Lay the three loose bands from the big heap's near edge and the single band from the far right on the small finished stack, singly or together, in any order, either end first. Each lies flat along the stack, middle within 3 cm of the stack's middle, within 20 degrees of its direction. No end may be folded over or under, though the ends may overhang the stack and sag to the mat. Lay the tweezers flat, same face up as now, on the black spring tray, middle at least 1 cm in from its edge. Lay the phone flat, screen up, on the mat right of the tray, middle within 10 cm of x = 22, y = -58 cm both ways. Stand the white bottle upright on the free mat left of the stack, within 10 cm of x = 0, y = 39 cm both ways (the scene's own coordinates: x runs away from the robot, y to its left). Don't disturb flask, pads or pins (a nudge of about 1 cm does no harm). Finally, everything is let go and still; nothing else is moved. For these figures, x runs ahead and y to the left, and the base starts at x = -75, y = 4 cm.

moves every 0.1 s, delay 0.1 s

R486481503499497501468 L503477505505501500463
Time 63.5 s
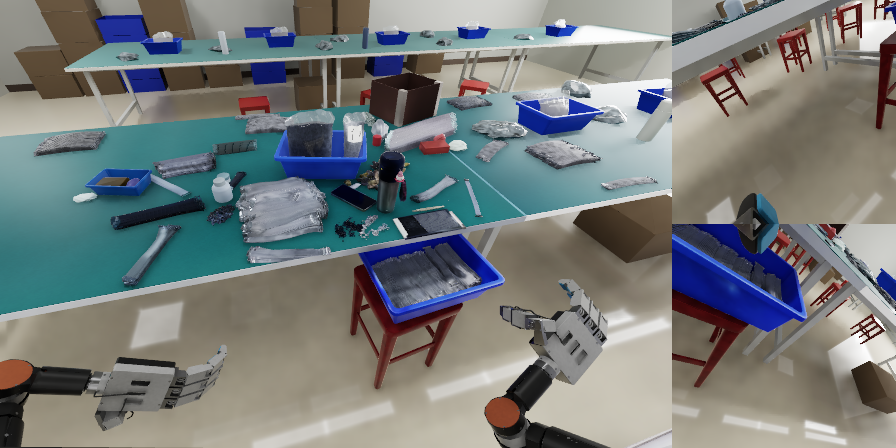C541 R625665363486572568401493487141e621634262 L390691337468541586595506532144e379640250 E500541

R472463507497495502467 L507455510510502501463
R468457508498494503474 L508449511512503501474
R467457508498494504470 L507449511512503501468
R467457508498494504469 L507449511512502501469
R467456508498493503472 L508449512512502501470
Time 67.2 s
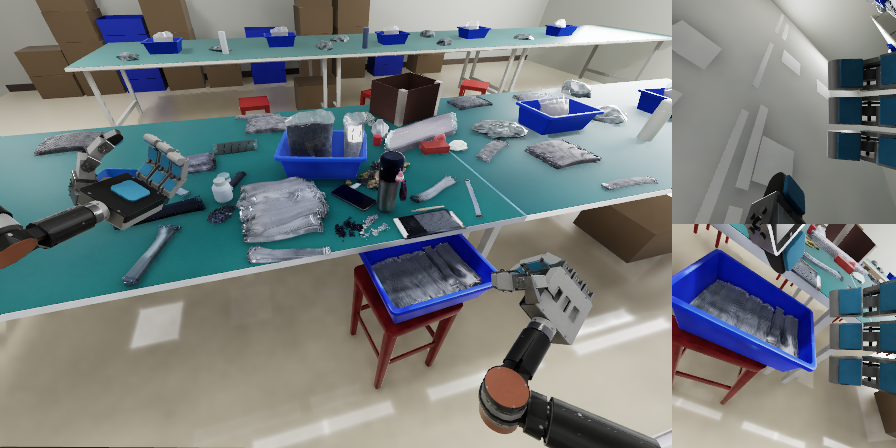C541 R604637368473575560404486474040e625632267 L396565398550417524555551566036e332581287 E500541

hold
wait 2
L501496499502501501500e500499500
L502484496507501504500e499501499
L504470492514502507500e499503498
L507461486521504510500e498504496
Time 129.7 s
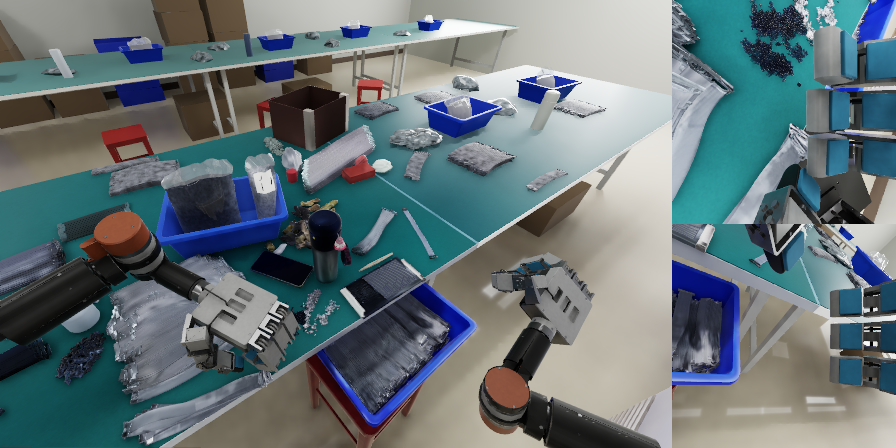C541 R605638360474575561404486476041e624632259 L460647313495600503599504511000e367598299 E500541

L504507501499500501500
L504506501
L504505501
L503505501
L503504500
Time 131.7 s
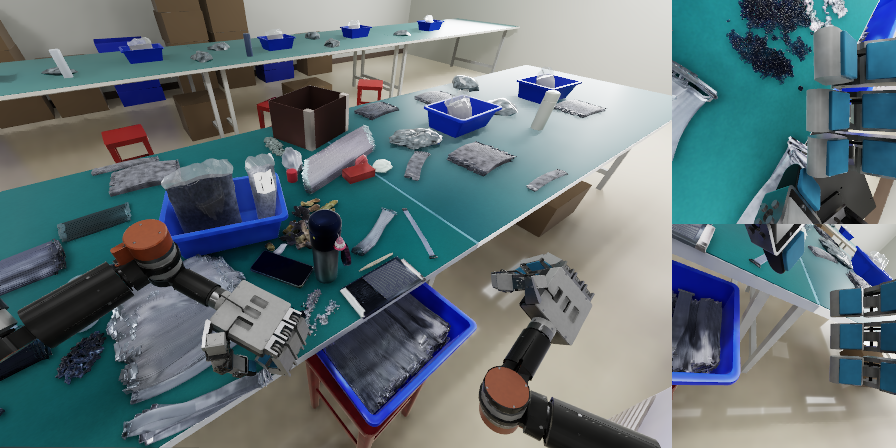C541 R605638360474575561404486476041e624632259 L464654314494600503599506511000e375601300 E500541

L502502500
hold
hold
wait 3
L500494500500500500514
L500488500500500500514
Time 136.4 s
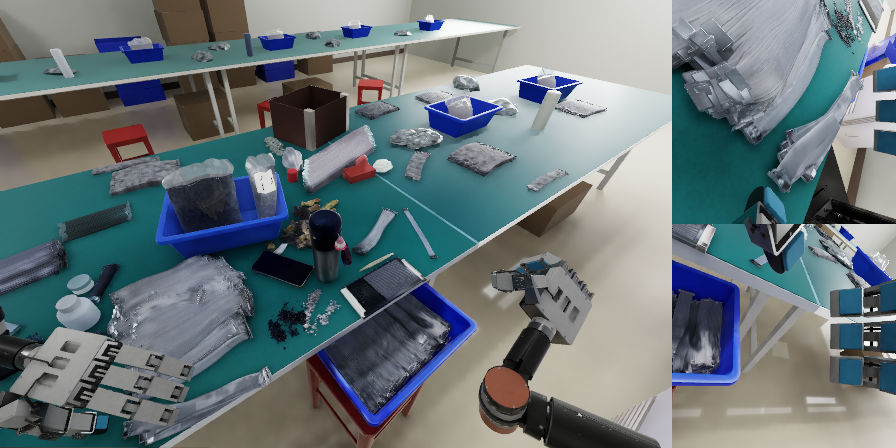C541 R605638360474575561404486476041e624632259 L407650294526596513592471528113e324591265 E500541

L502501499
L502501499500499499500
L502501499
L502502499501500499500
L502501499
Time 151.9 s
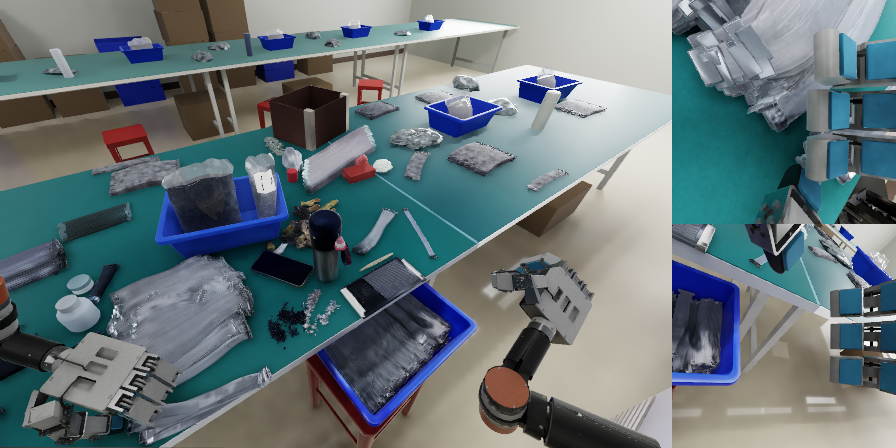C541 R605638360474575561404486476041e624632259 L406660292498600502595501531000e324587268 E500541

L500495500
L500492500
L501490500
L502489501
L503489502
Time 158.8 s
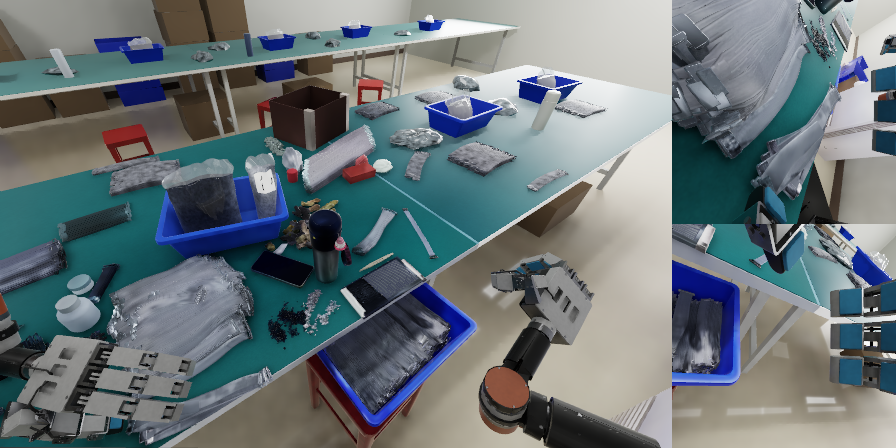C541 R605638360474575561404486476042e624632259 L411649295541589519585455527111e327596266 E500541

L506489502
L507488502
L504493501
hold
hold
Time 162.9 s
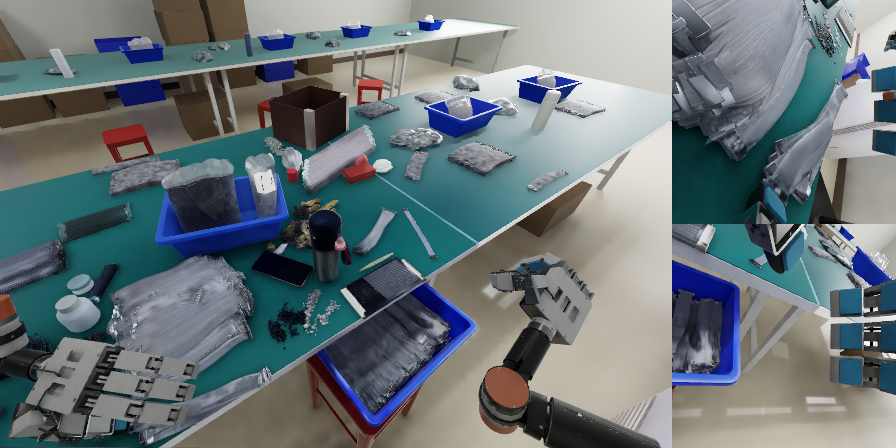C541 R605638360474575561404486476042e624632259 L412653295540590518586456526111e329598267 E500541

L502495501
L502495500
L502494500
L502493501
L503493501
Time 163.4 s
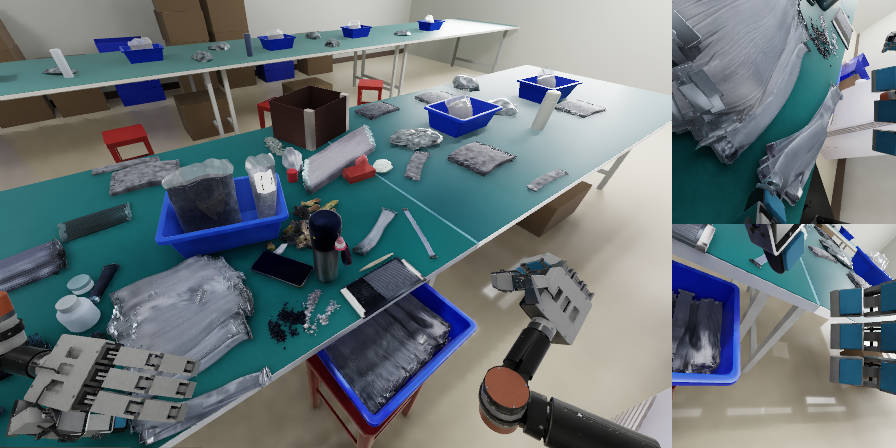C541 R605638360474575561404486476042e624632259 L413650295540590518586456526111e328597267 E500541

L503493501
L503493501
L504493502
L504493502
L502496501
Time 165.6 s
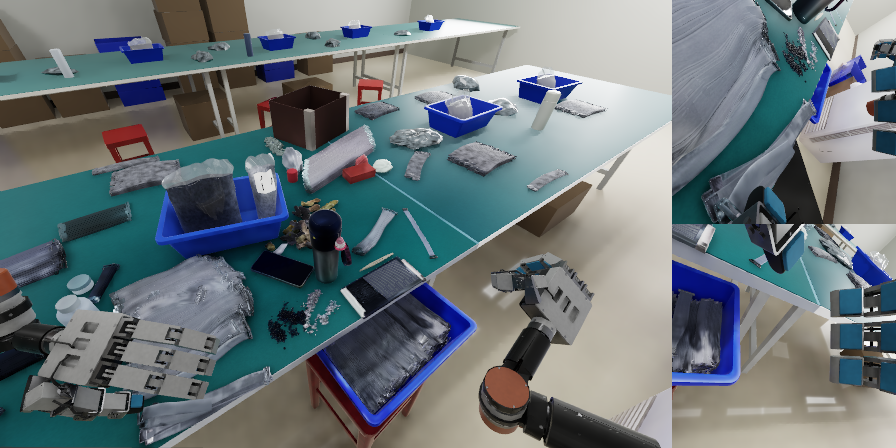C541 R605638360474575561404486476042e624632259 L424637299540590518586456527111e328593270 E500541

L509499503
L509498503
L507499503
L507501503
L507501502
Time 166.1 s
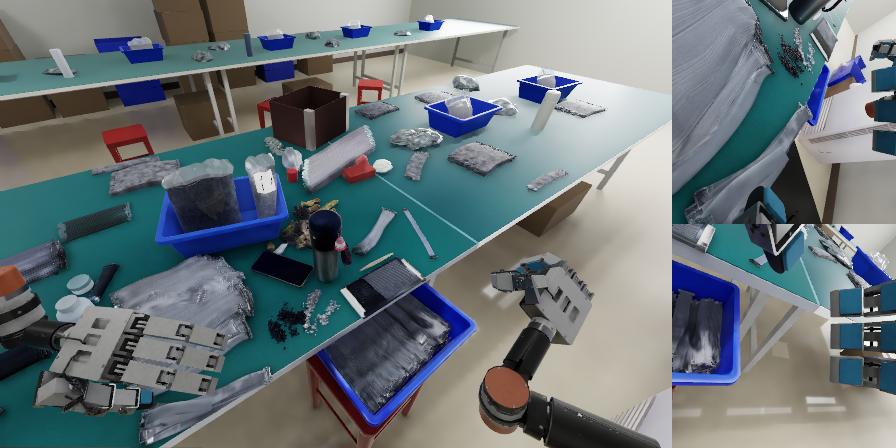C541 R605638360474575561404486476042e624632259 L428637301540590518586456526111e329594272 E500541

L506500502
L503500501
L503501501
L504501502
L504501502
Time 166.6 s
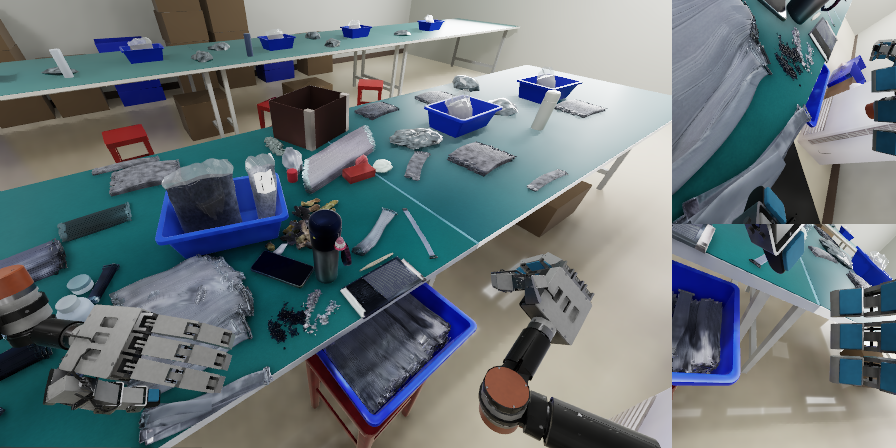C541 R605638360474575561404486476042e624632259 L430637302540590518586456526111e331595273 E500541

L504501501
L504501501
L503501501
L502501501
hold
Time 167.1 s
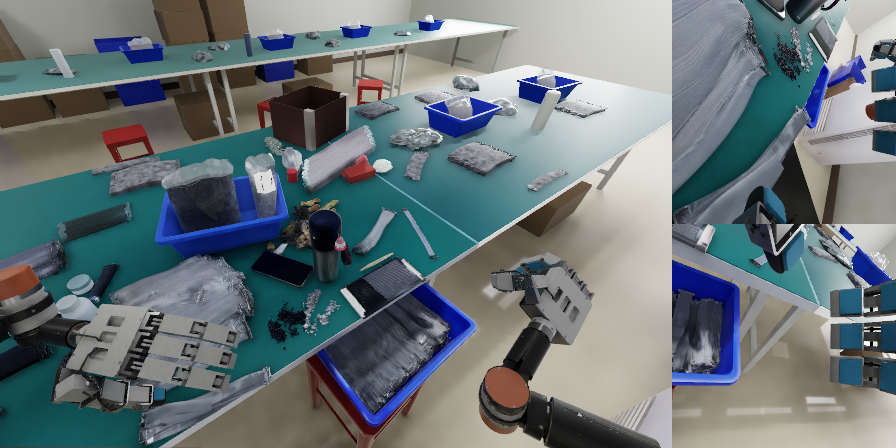C541 R605638360474575561404486476042e624632259 L432638302540590518586456526111e332596274 E500541

L502500501
L502501501
L502501501
L502501500
L502501500
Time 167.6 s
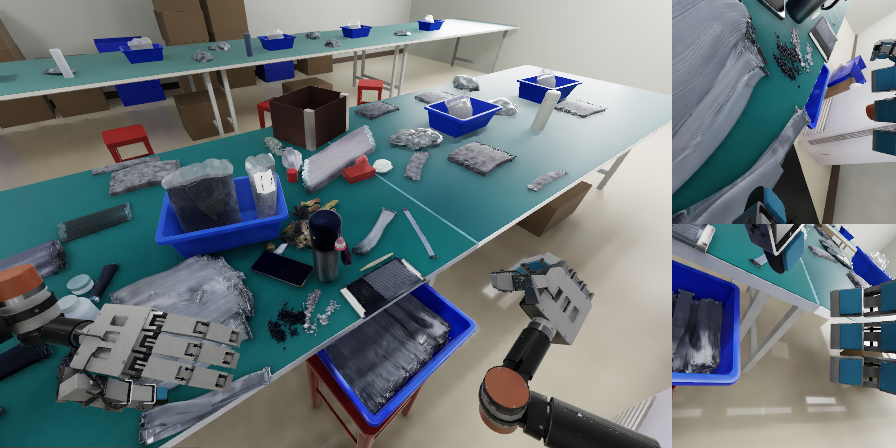C541 R605638360474575561404486476042e624632259 L433638303540590518586456526111e333597274 E500541

L502501501
L502501501
L502501501
L503501501
L503500501
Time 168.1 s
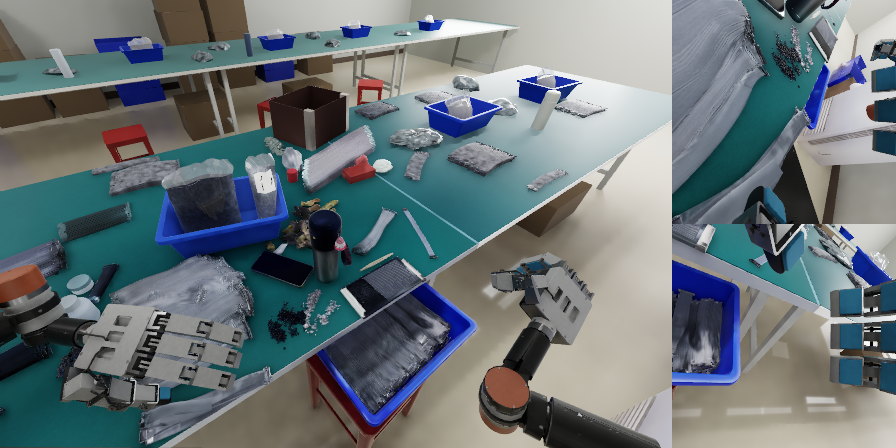C541 R605638360474575561404486476042e624632259 L434639303540590518586456526111e333597274 E500541

hold
hold
hold
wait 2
L495503498498500503473
L490506497497500506473
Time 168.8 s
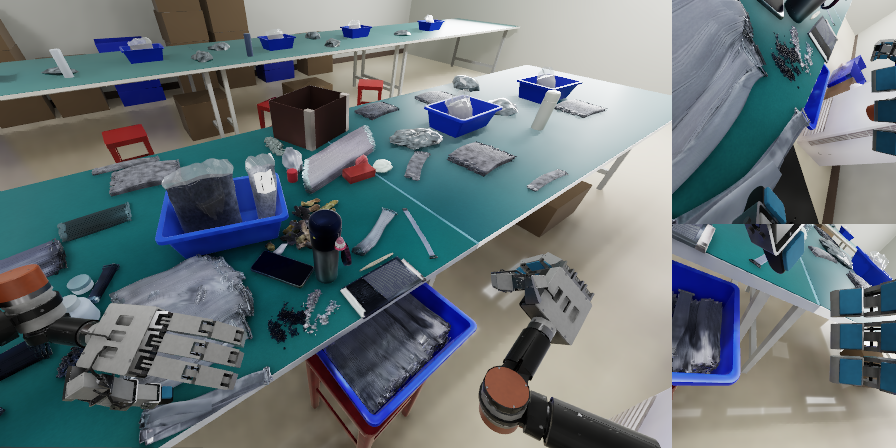C541 R605638360474575561404486476042e624632259 L434639303539590518586457527096e333597275 E500541

L488507497498500507507
L488507497498500507500
L492504498498500505500
L492504498498500505473
L490507497498500506473
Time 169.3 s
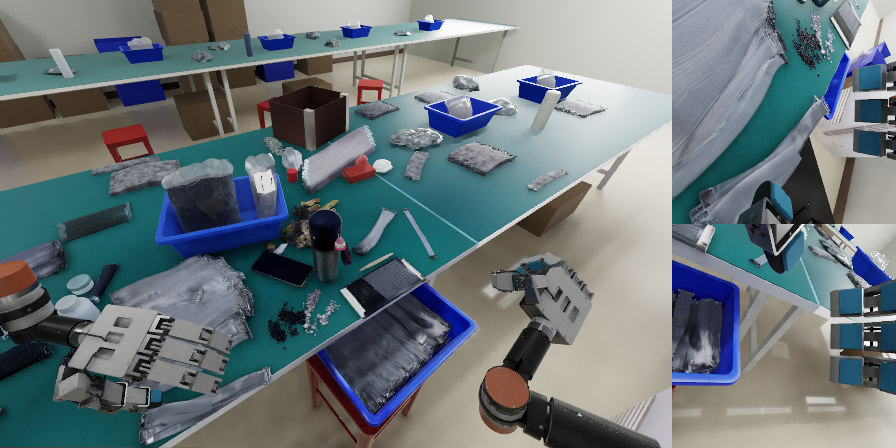C541 R605638360474575561404486476042e624632259 L429642301529595513591469528067e331593274 E500541

L489507496498500507507
L489507496497500507500
L490506497498500505500
L491506497499500505473
L490507497498500506473
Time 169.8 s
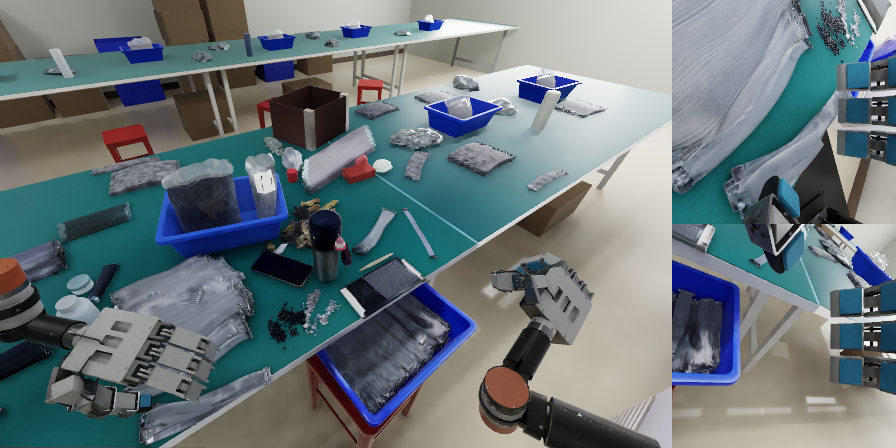C541 R605638360474575561404486476042e624632259 L423646299517598509594480529038e328590273 E500541

L490507497498500505509
L492506497498500505500
L493506497498500504500
L493505498499500503500
L494504498499500503500
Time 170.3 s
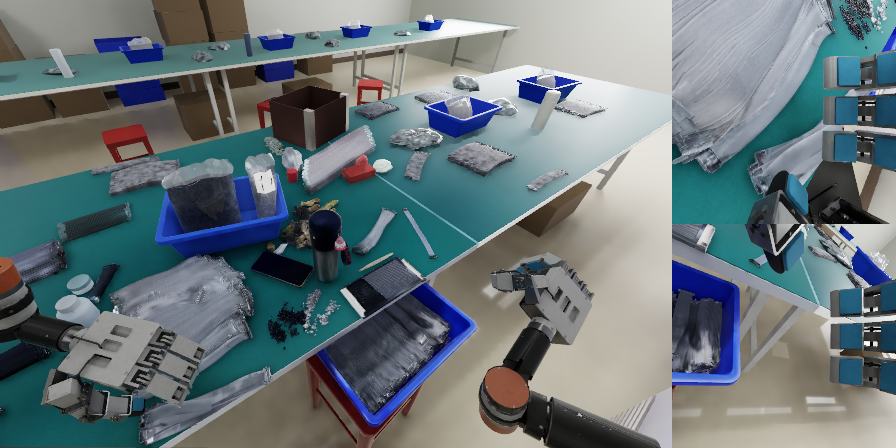C541 R605638360474575561404486476042e624632259 L419649298509599506595490530026e327588273 E500541

L496504499499500503487
L496504499499500502487
L497504499500500502500
L497505499
L497504499499500502500
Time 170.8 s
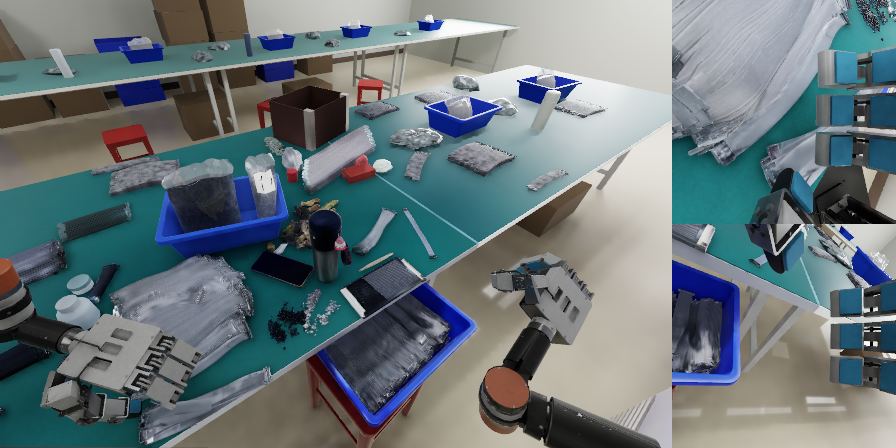C541 R605638360474575561404486476042e624632259 L416652297504600505595495530013e327587272 E500541

L497503499
L498503499
L498503499500500501500
L498502499499500502500
L498502499
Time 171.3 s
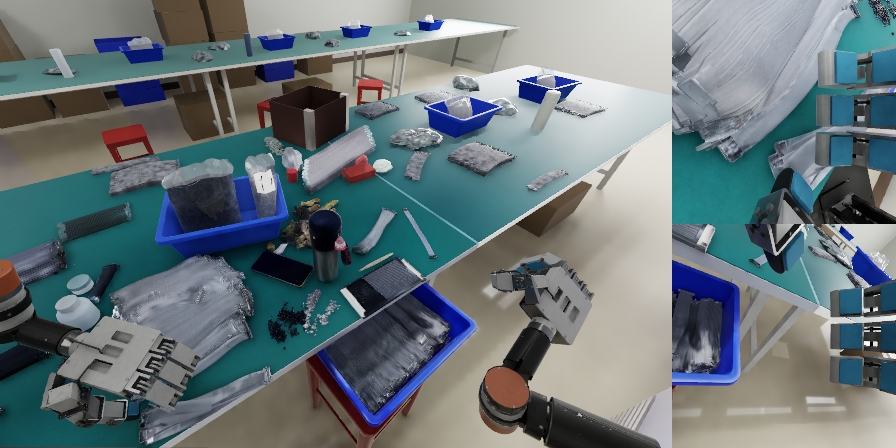C541 R605638360474575561404486476042e624632259 L415653297501600503595498530013e327587272 E500541

L498502500
L498502500
L499502499500500501500
L499502499
L499502500500500501500
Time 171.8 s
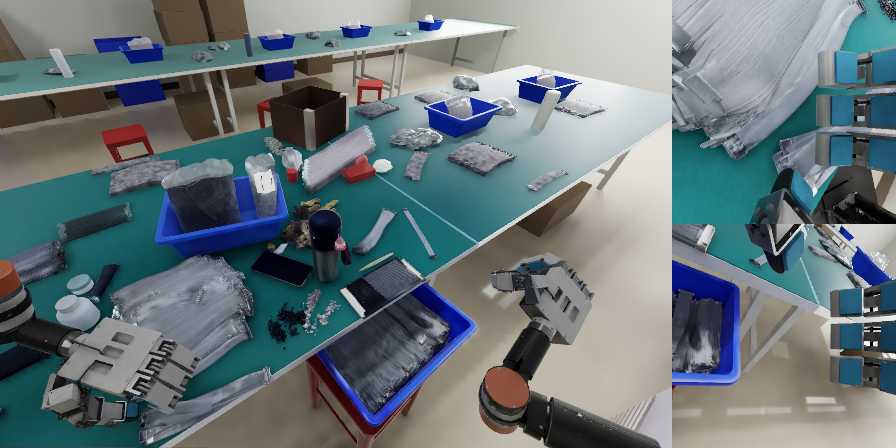C541 R605638360474575561404486476042e624632259 L414654296500600503595499530013e327587272 E500541

L498502500
L498501499499500501500
L499502499
L499502500
L498502499500500501500e500495502
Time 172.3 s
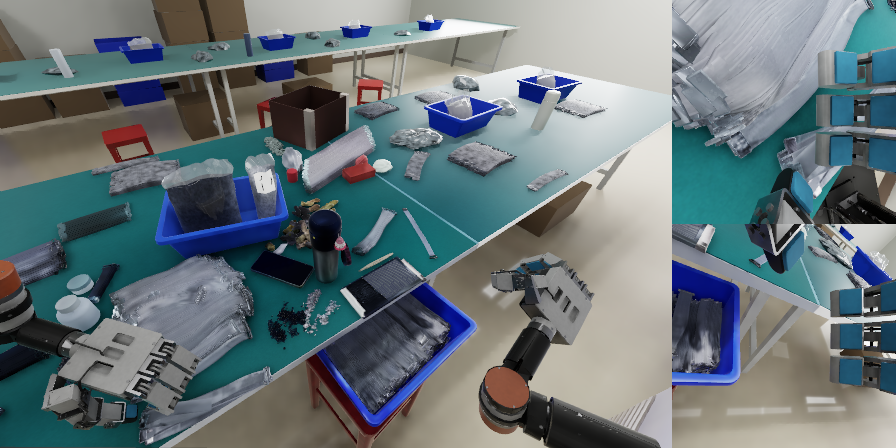C541 R605638360474575561404486476042e624632259 L413655296498600502595501530013e327587272 E500541

Le500495502
hold
hold
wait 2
L501500501501500497500
L502500502502500494500
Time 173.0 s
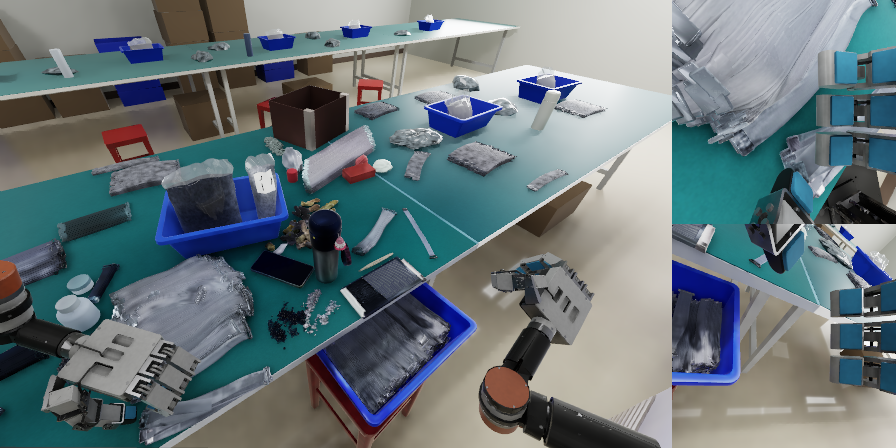C541 R605638360474575561404486476042e624632259 L413656296499600503595500530013e327586273 E500541

L501502500501500496500
L500503499
L500502500
L500502500
L500502500
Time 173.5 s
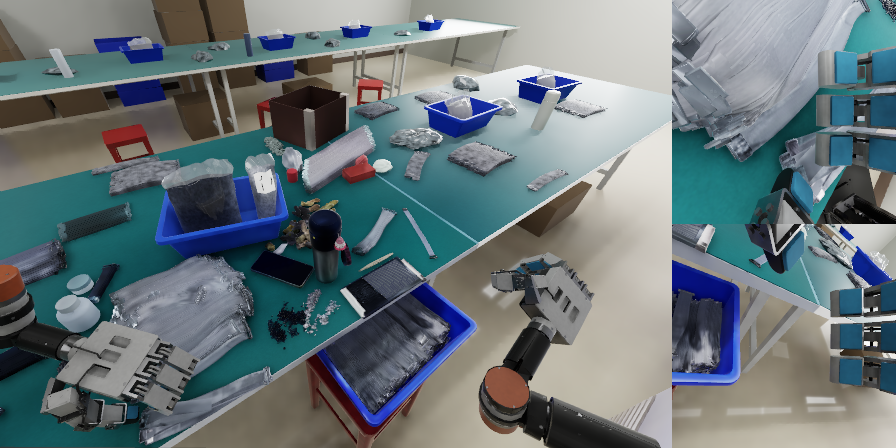C541 R605638360474575561404486476042e624632259 L413657296503600504595496530013e327588272 E500541

L500502500
L500503500
L500502500
L500501500
L500501500
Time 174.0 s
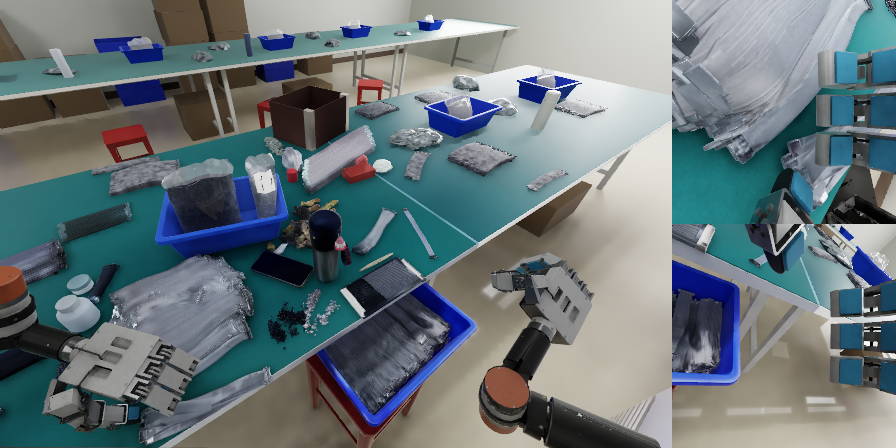C541 R605638360474575561404486476042e624632259 L413658296503600504595496530013e328588273 E500541

L500502500
hold
L500501500
L500502500
hold
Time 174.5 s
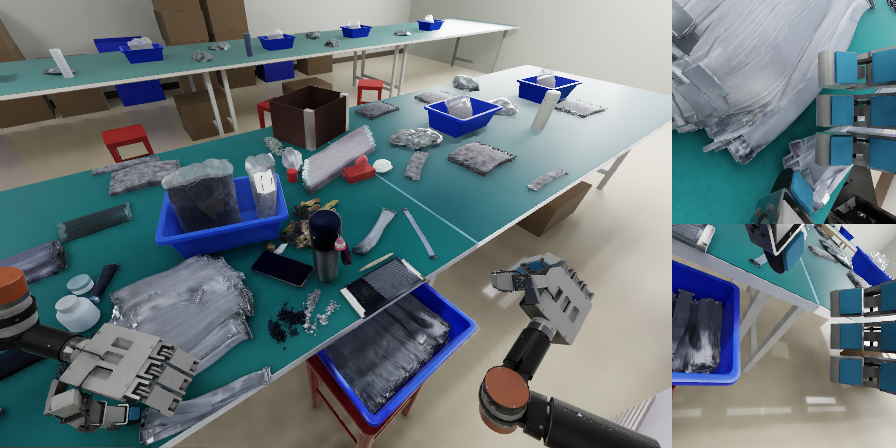C541 R605638360474575561404486476042e624632259 L413658297503600504595496530013e328589273 E500541

L500501499
L500502500
hold
hold
hold
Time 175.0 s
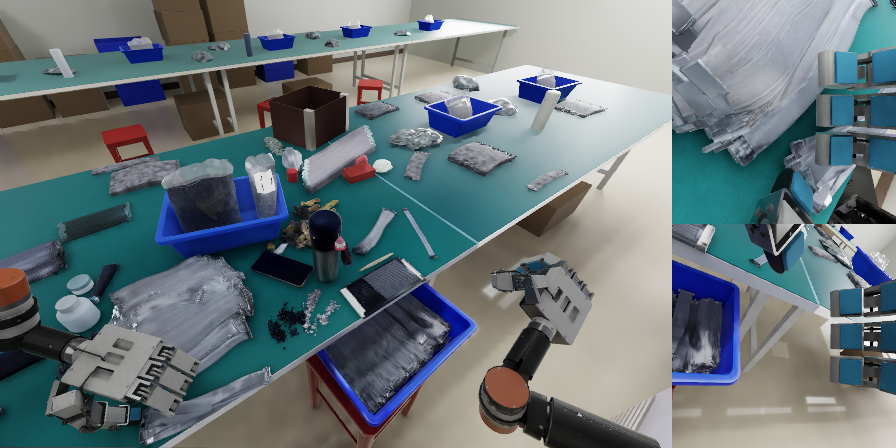C541 R605638360474575561404486476042e624632259 L414659297503600504595496530013e328589273 E500541

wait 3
L500501500
L500502500
L500502500
L500501500500500500486
L500501500500500500486
hold
hold
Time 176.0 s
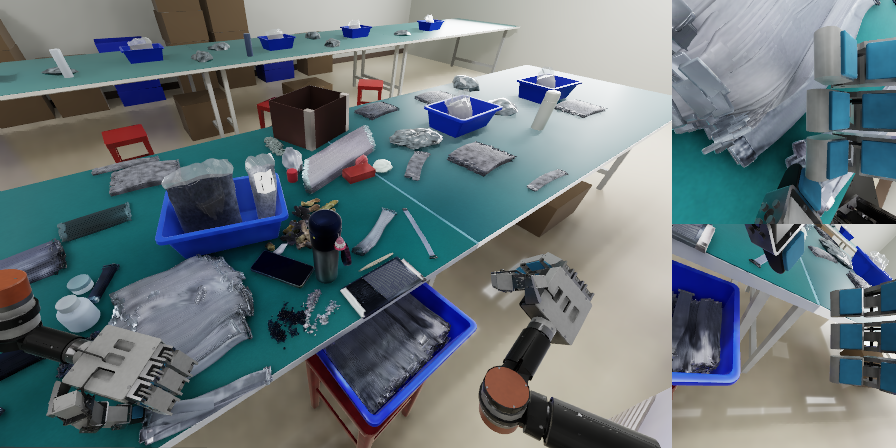C541 R605638360474575561404486476042e624632259 L414660297503600504595496530000e328590273 E500541

hold
L500497500
L499494500
L499491500
L500490500
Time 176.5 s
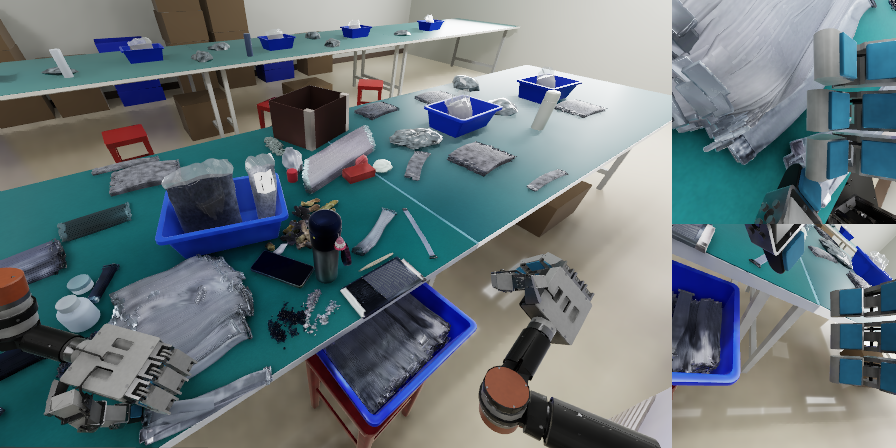C541 R605638360474575561404486476042e624632259 L413658296503600504595496530000e328589273 E500541

L500489500
L500489500
L500494501
hold
hold
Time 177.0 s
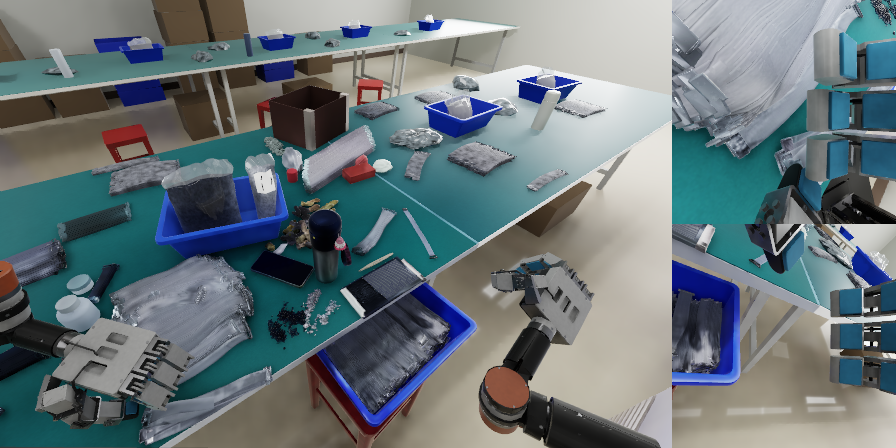C541 R605638360474575561404486476042e624632259 L413654297503600504595496530000e326586272 E500541

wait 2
L500489500500500500514
L500478500500500500510
L500474500500500500515
L500473500500500500508
L500485501
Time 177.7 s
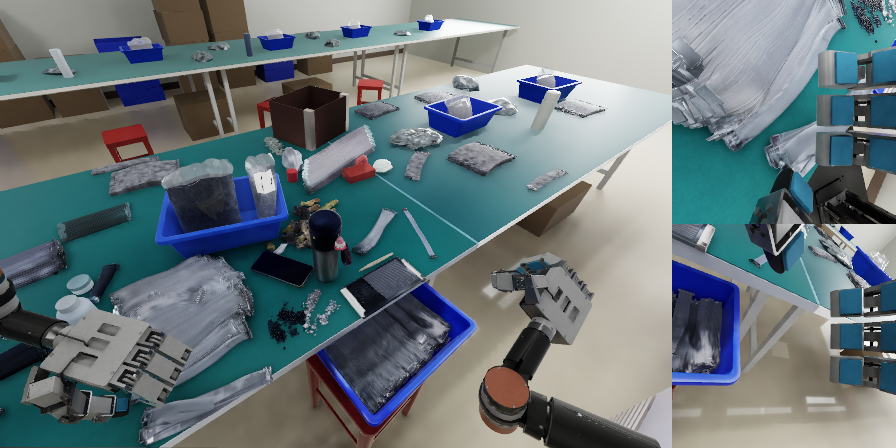C541 R605638360474575561404486476042e624632259 L414645296503600503595496530015e324582271 E500541

L499497501
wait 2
B498499506
B494498511
B491497516
B487496519
B485496522
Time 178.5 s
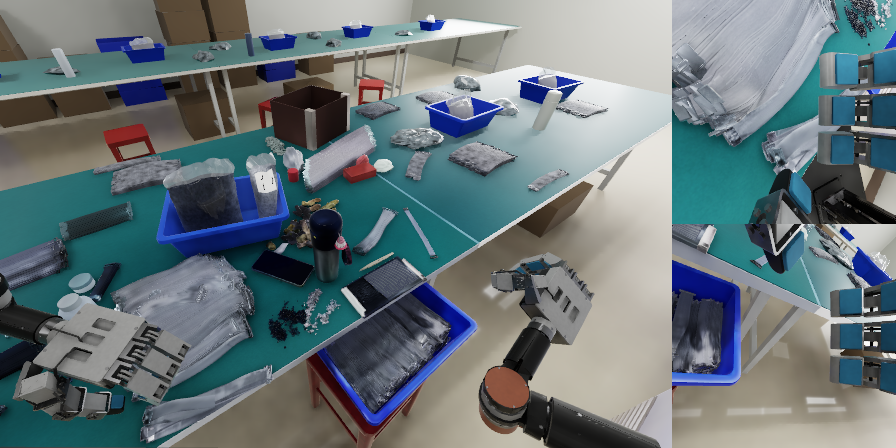C541 R604638360473575561404486475042e624632259 L413642296503600504595496530017e323580270 E500541

B484496523
B484496523
B484496523
B484496524
B484496524
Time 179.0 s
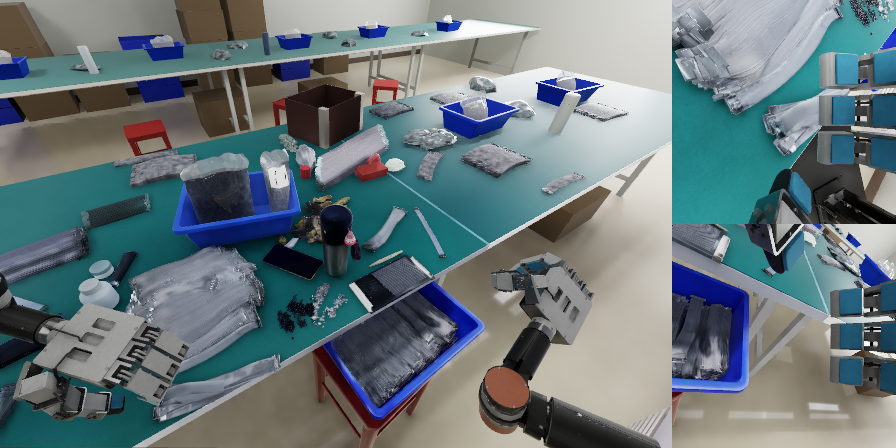C541 R603638359474575561404486476042e623632258 L412642296503600504595496530017e322579270 E500541

B483496524
B483496524
B483496523
B483497523
B484497523
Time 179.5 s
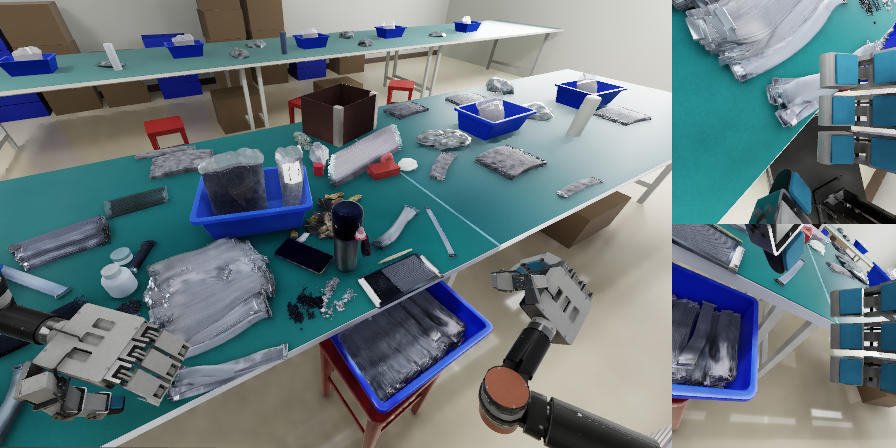C541 R603638360473575560404486475042e623632259 L413642294503600504595496531017e323579268 E500541

B484497523
B484496524
B484496524
B484496524
B484496523
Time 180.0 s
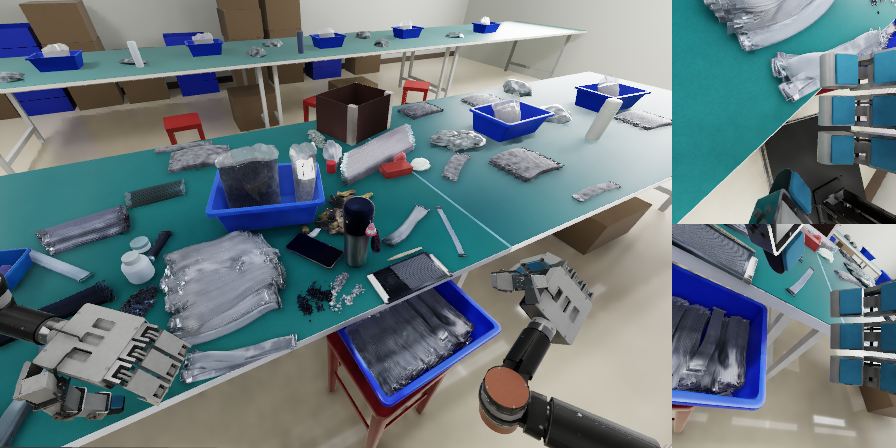C541 R601639362474575561404486476042e621634261 L410644299503600504595496530017e320581273 E500541

B484496523
B484495523
B484495524
B484495524
B484495524
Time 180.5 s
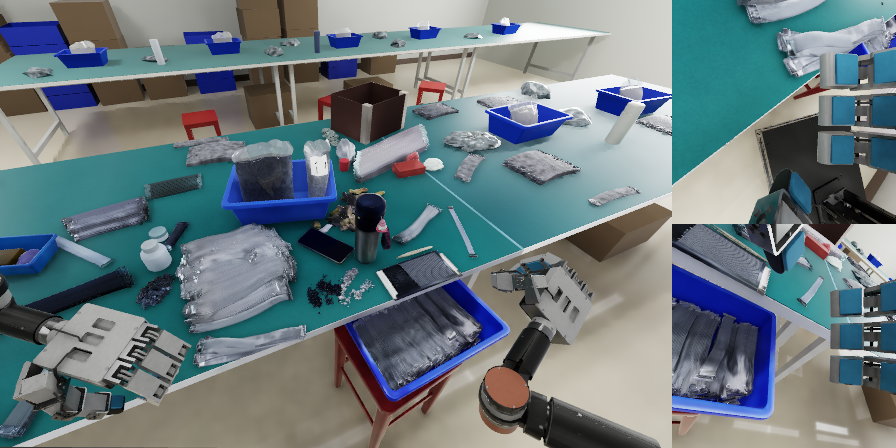C541 R604638362473575561404486475042e624633261 L413643296503600504595496531017e324580270 E500541

B484494524
B484494523
B484494523
B484494523
B484494523
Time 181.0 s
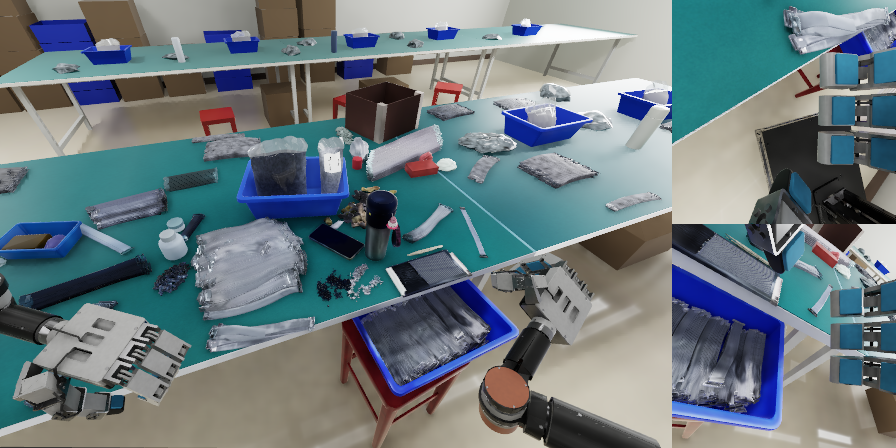C541 R602639362472575560405486473042e624633262 L413643294503600504595496532017e324581266 E500541

B484494524
B484494524
B484494524
B484494523
B484495523
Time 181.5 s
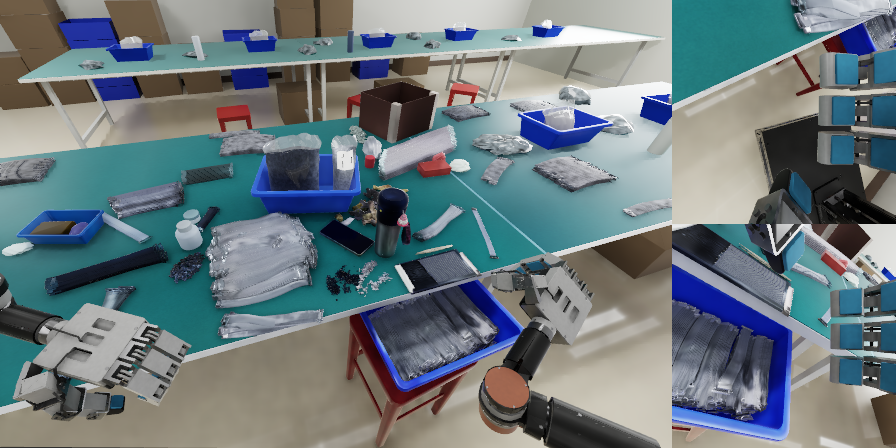C542 R603639357474575561404486476042e622633256 L411643294503600504595496530017e322581268 E500541

B484495523
B484495523
B487495518
B491496512
B494497508
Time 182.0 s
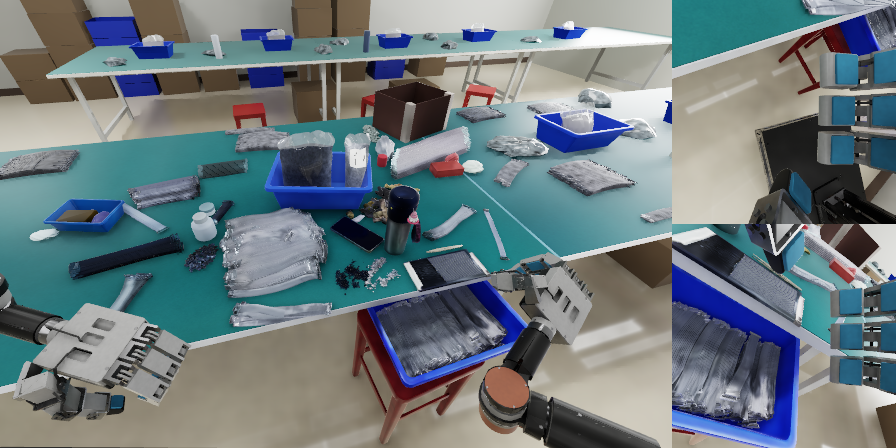C541 R604640360473575560404486475042e625634260 L414645294503600504595496531017e324582268 E500541

hold
hold
hold
hold
hold
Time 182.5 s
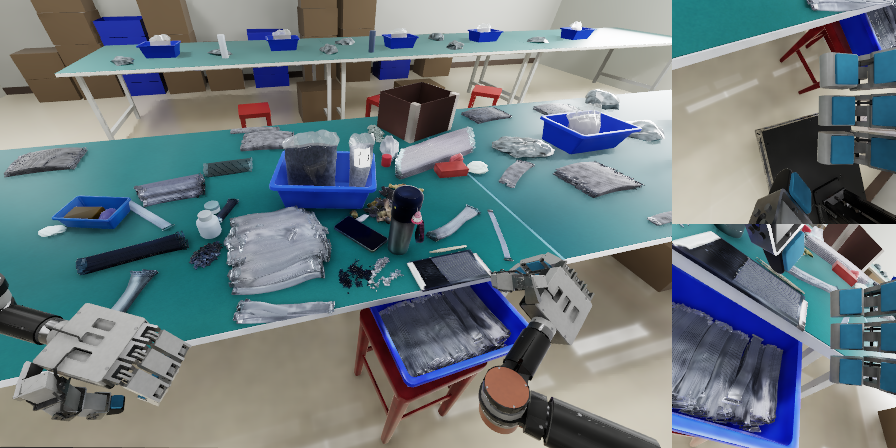C541 R604640360473575561404486475042e624634259 L414645295503600504595496531017e324582269 E500541

B498504500
B498509499
B498514499
B498518499
B499520499
B499521499
B499521499
B499521499
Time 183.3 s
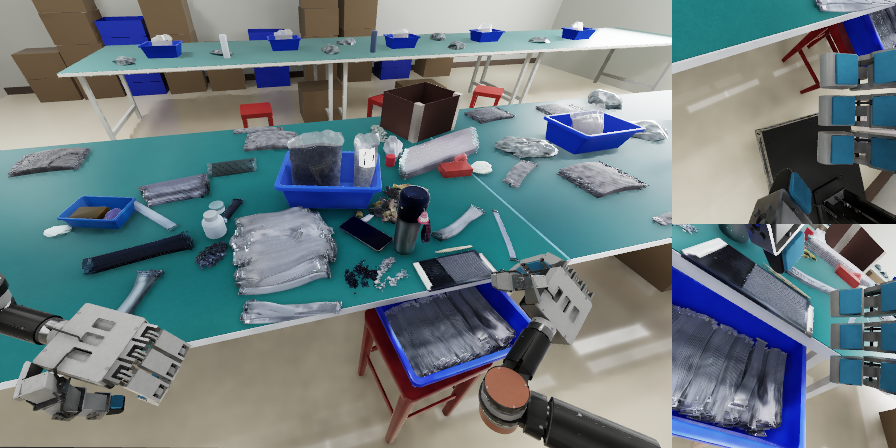C541 R601635358473575561404486475042e621630257 L410640293503600504595496531017e320577267 E500541

B499521500
B499521500
B499521499
B499521499
B499521499
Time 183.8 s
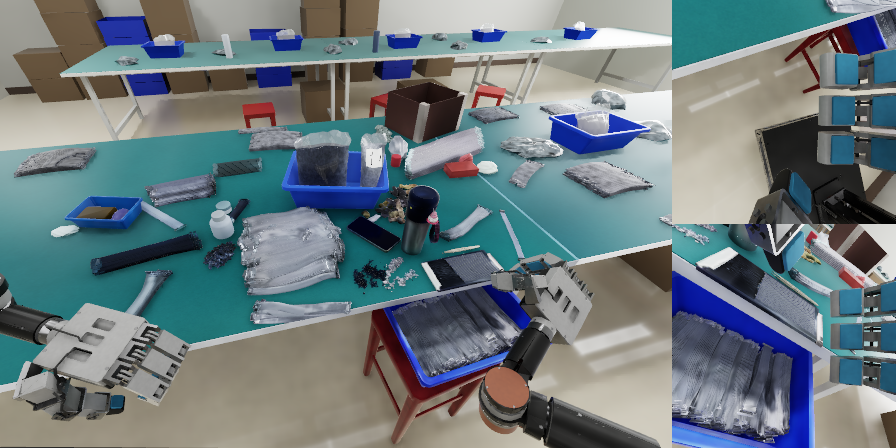C541 R604637359474575561404486476042e624632258 L413642296503600504595496530017e323579270 E500541

B499521499
B499521499
B499521499
B499521499
B499521499
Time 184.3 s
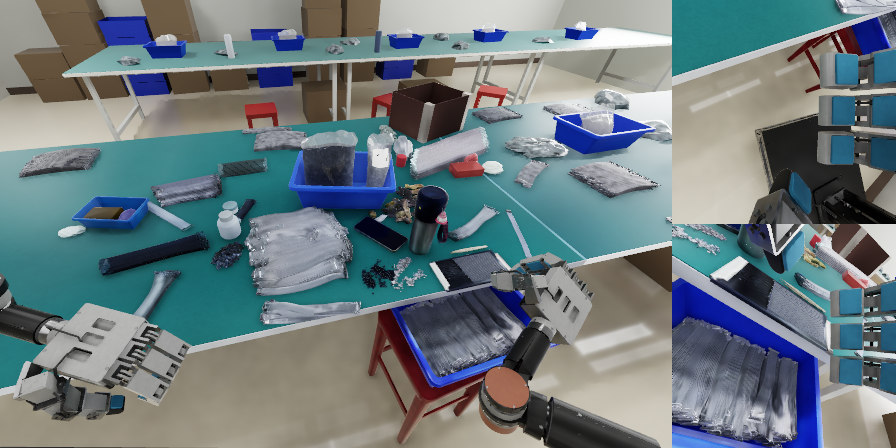C541 R601640359473575561404486475042e621635258 L410645295503600504595496530017e321582269 E500541

B499521499
B499521499
B499521499
B499521498
B499521499
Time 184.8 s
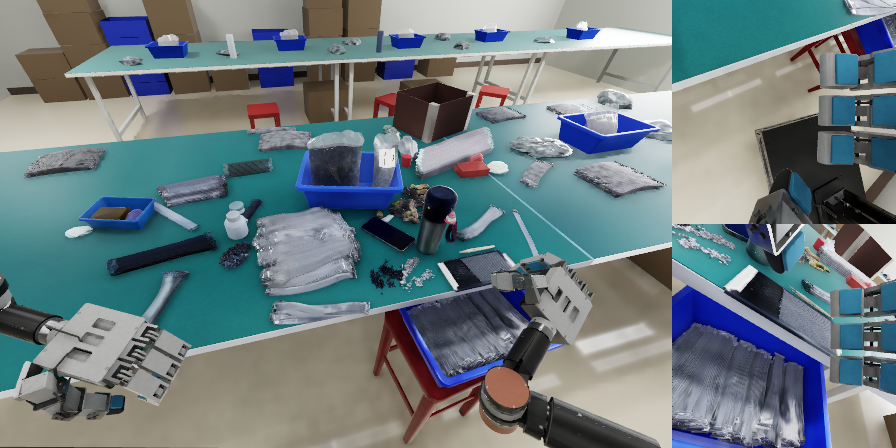C541 R602638363473575561404486475042e622633262 L411643298503600504595496531017e321580272 E500541

B499521499
B499521499
B499521499
B499521499
B499521499
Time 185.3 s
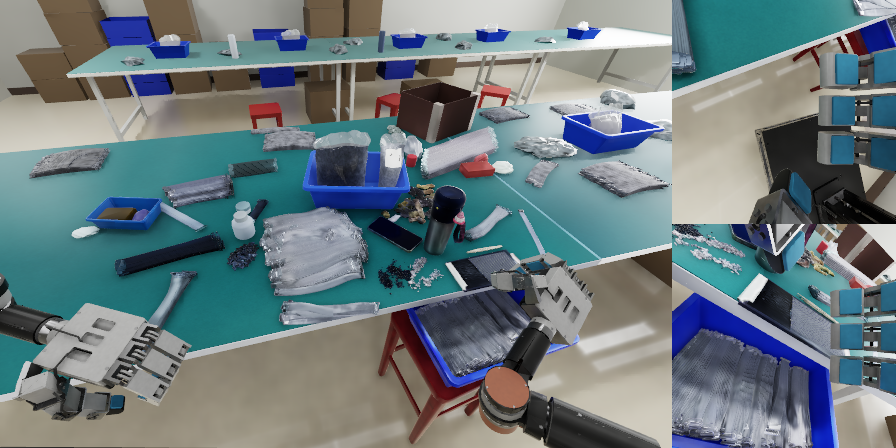C541 R599637363473575560404486474042e619632262 L408642297503600504595496531017e319579270 E500541

B499521498
B499521498
B499521499
B499521499
B499521499
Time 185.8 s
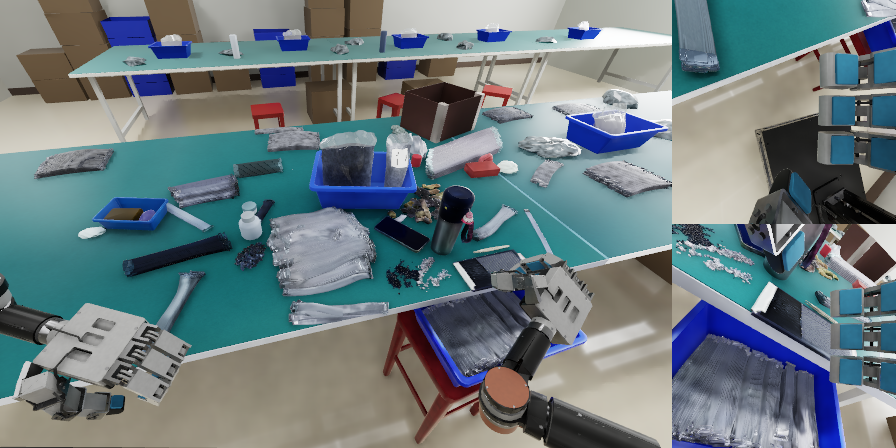C541 R602642362473575561404486475042e622636261 L412646297503600504595496531017e322584270 E500541

B500521499
B500521499
B500521499
B500522499
B500522499
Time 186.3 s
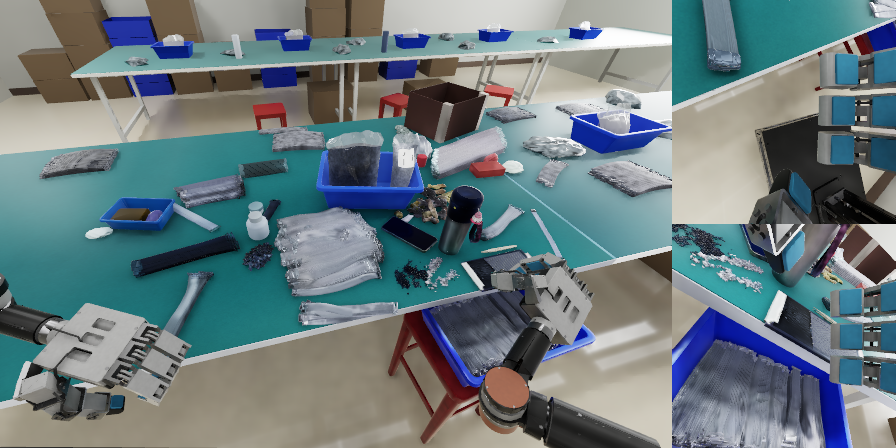C541 R601640358474575561404486476042e620634257 L410644295503600504595496530017e320581269 E500541

B500522498
B500521498
B500521499
B500521499
B500521499
